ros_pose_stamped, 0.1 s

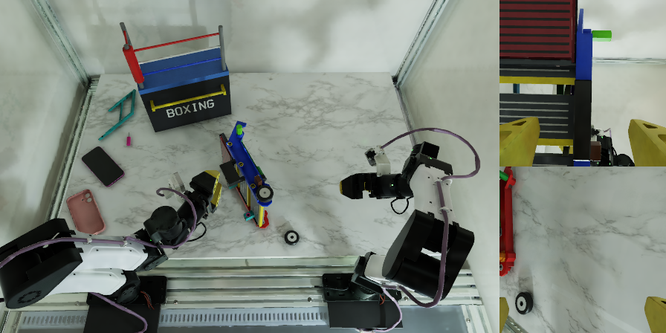R 241 -300 119, 35 57 -74, 29 -82 -49, 92. L 231 69 181, 83 -56 0, 0 0 100, 60. Camera -170 -5 946, 50 -1 -87, -1 -100 1
right_pose: {position: {x: 0.2411, y: -0.2998, z: 0.1190}, orientation: {x: -0.929, y: -0.089, z: -0.216, w: 0.287}}
right_gripper: {position: 0.0922}
left_pose: {position: {x: 0.2310, y: 0.0692, z: 0.1806}, orientation: {x: 0.625, y: 0.332, z: 0.329, w: 0.625}}
left_gripper: {position: 0.0605}

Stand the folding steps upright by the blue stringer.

right_pose: {position: {x: 0.2411, y: -0.2998, z: 0.1191}, orientation: {x: -0.929, y: -0.090, z: -0.217, w: 0.288}}
left_pose: {position: {x: 0.2407, y: 0.0545, z: 0.1836}, orientation: {x: 0.617, y: 0.327, z: 0.328, w: 0.636}}
left_gripper: {position: 0.0616}
